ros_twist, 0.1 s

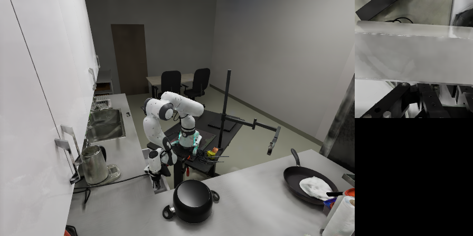R 372 -39 -139, -2 2 -100, 57 82 0, 30. Camera 1088 642 967, -74 -51 -45, -57 82 0

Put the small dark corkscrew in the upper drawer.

twist: {linear: {x: -0.011, y: 0.008, z: 0.206}, angular: {x: 0.00, y: 0.00, z: 0.00}}
gripper: {position: 0.030}
